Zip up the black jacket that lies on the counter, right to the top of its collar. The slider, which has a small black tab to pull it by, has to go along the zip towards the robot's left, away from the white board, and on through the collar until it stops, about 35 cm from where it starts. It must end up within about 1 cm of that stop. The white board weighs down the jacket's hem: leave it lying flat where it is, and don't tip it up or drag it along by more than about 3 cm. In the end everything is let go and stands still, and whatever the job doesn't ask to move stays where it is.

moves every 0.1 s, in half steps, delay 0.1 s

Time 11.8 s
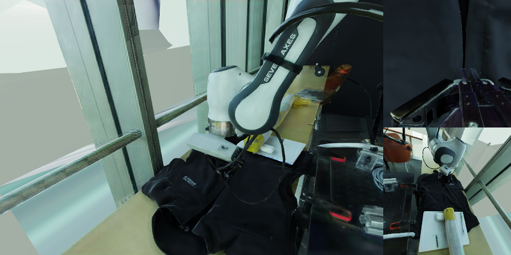C525 R517607368499600499419500559007e595460340

R443516430
R451516441
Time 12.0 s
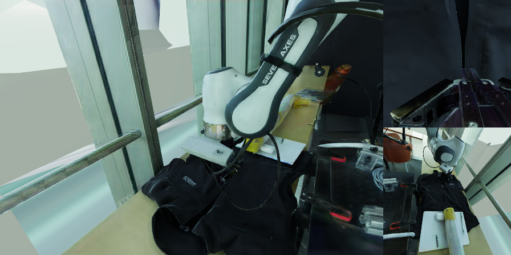C525 R514607364499600499419500559007e594461338

R447512434
R443508430
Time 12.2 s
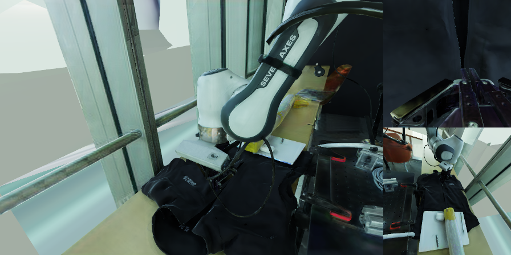C525 R511607360499600499419500559007e593462336

R451508441
R447504434
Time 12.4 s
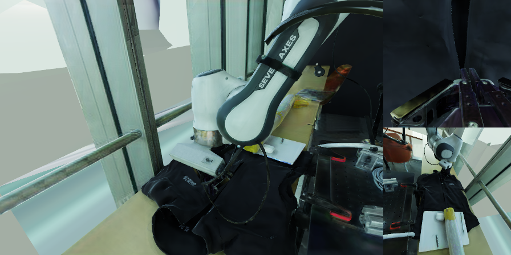C525 R507607355499600499419500559007e592463334

R444502428
R451502438
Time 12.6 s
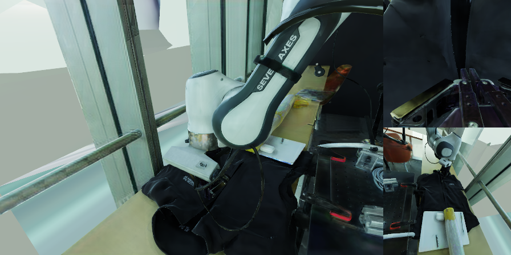C525 R504606351499600498419500559007e591464332

R446498432
R443496427
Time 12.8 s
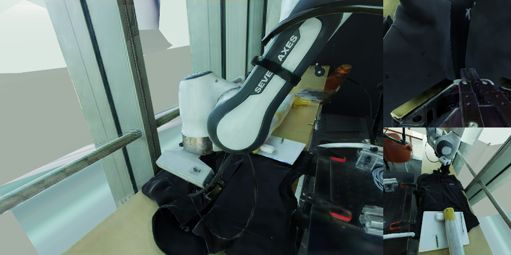C525 R501606346500600498419501559007e590465330

R450496436
R448496435
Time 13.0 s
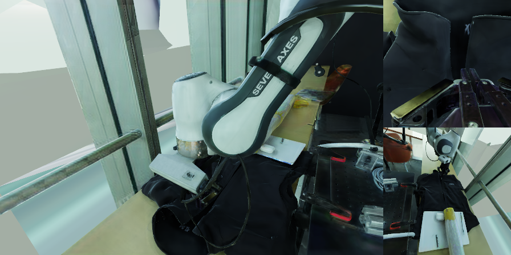C525 R498606342500600498419501559007e589467329

R450498439
R450498442
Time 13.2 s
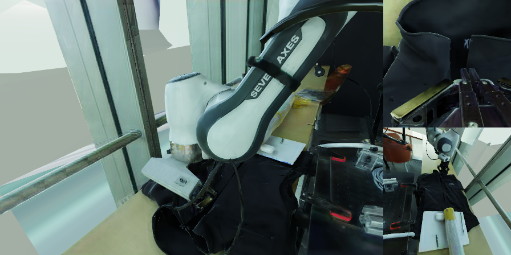C525 R495605338500600498419501559007e588468327

R457500452
R462500456
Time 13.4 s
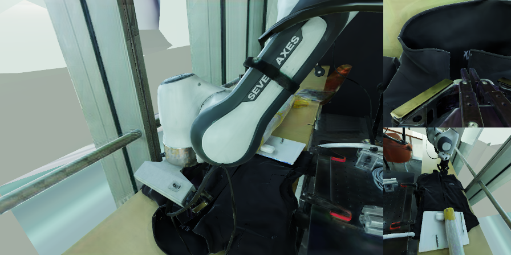C525 R492605334500600498420501559007e587470325

R466502463
R469502466
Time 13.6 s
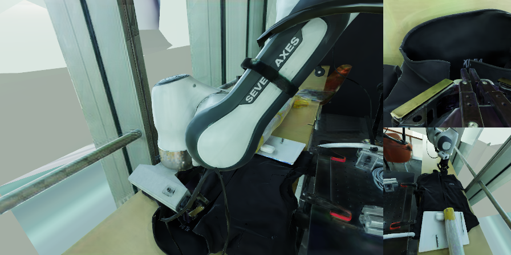C525 R490605332500600498420501559007e586471324

R471502470
R474502473
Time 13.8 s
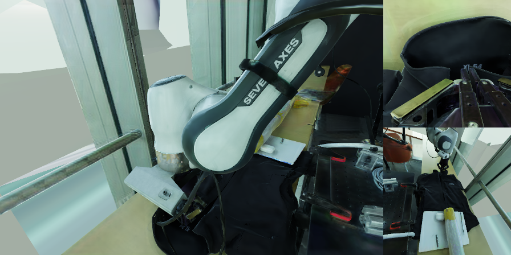C525 R489605330500600498420502559007e586472324

R474502473
R474500473
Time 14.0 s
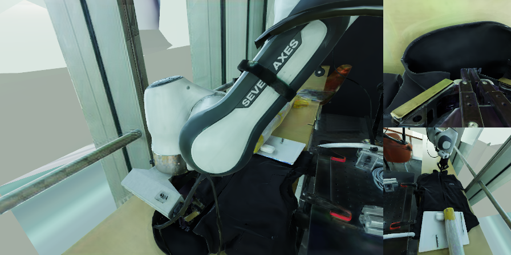C525 R488605329501600498420502559007e586473323

R474500473
R478500477
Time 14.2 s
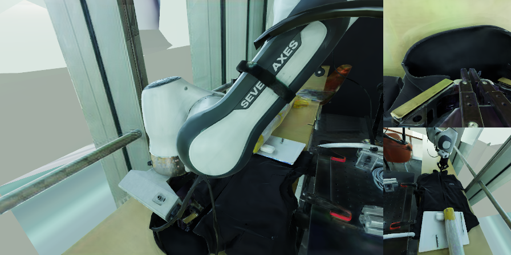C525 R487605328501600498420502559007e585473323

R481500482
R481500482
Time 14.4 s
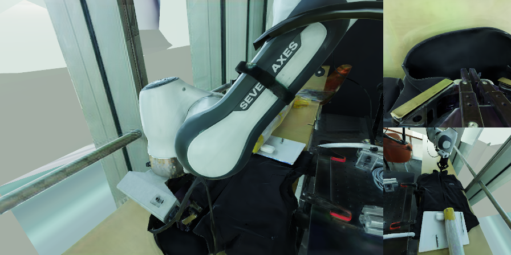C525 R487605327501600498420502559007e585474322

R481500482
R481498482
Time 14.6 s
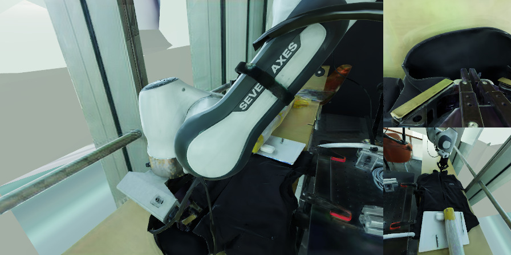C525 R487605327501600498420502559007e585474322

R481498482
R481498482
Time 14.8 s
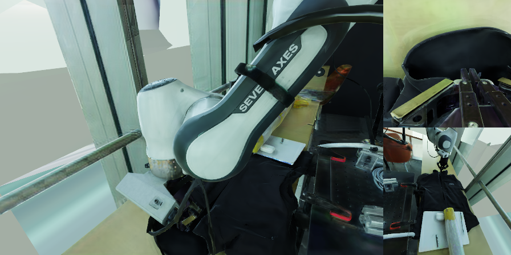C525 R487605327502600500420502560007e585475321

R483498484
R484496488
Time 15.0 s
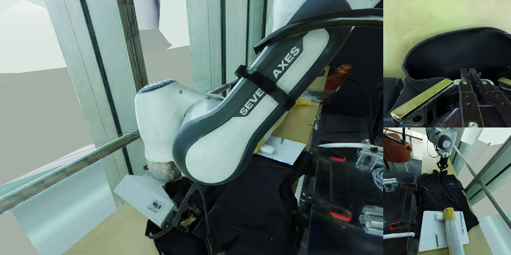C525 R486606327502600501420501560007e584475321

R486496489
R486494489
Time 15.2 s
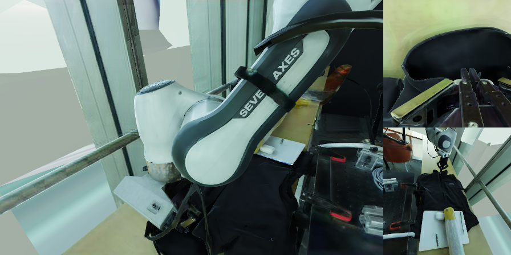C525 R486606326502600501420501560007e584475320

R486494489
R486494489
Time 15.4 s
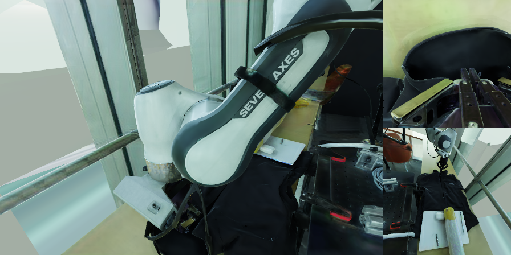C525 R486606326502600501420501560007e584475320

R486494489
R486494489
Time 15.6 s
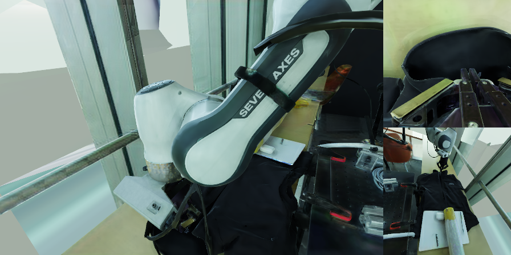C525 R486606326502600501420501560007e584475320

R486494489499500504534
R486494489499500504534
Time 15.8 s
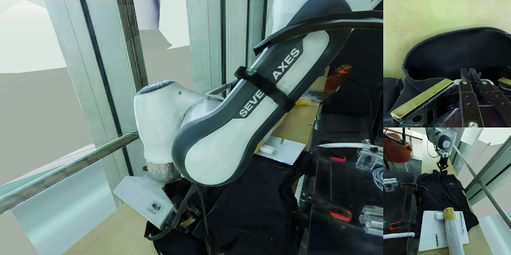C525 R486606326502600501420501560008e584475320

R487494491499500504532
R496502499500500503521
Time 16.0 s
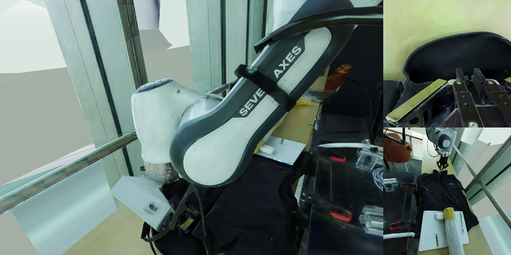C525 R485604325501600501420500559024e584475320

R505508510500500500512
R508510515
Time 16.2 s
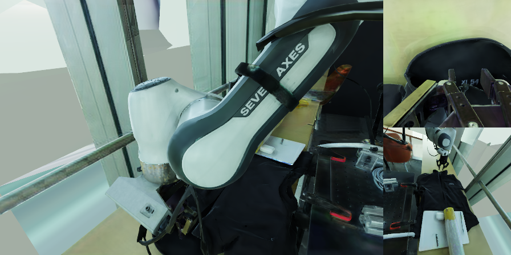C525 R484604323500600501419500559040e584475319

R505508515
R503504511
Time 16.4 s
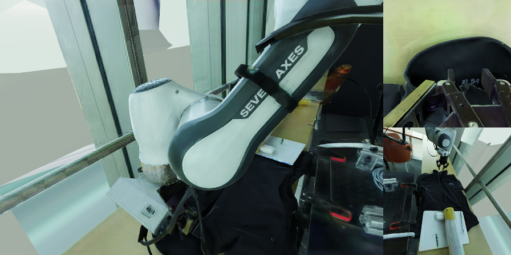C525 R484605324501600501420500559041e584476319

R502500507
hold
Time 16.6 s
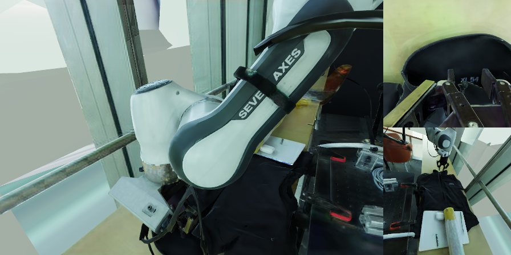C525 R484605325501600501420500560041e584476320

hold
R503498497
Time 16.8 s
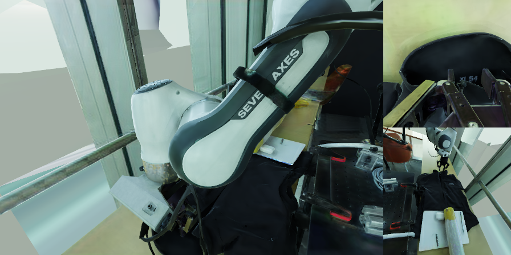C525 R484605326501600501420500560041e584476320

R503498497
R503464497
R503428497
R506384497
R511352497
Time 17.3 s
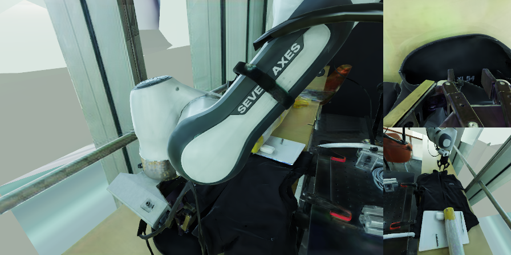C525 R483602325499600501420499560041e585474320

R521378498
R527420501
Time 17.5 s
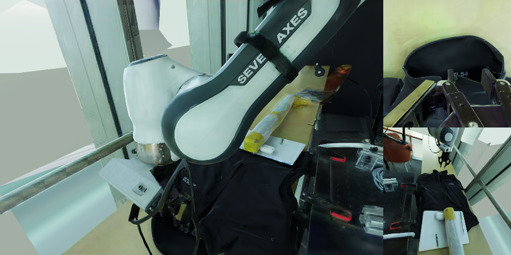C525 R481592325498600500420498560041e587470320

R530464503503498494500
R530494503503498494500
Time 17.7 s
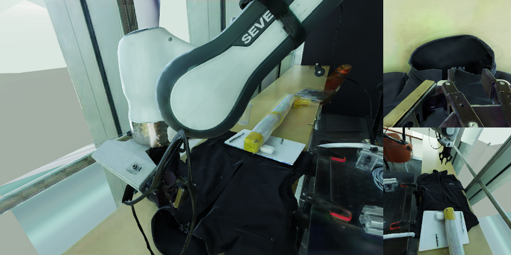C525 R481585325498600499420499560041e589466320

R526504502503498494500
R520500502
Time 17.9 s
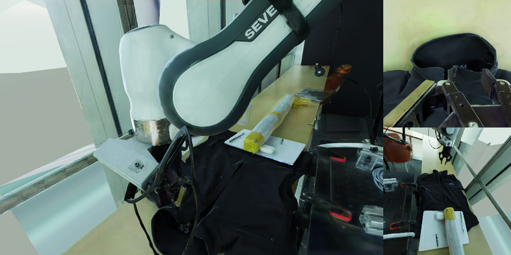C525 R483585325499600499420499560041e590465320

R511494502
R507490501
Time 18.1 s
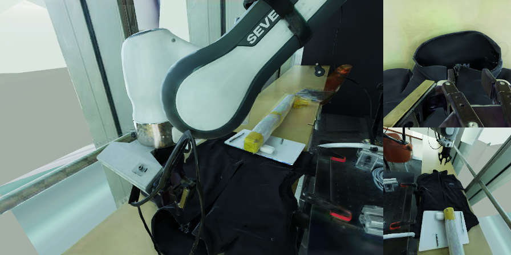C525 R484586325500600500420500560041e590465320

R504488501
R504492501
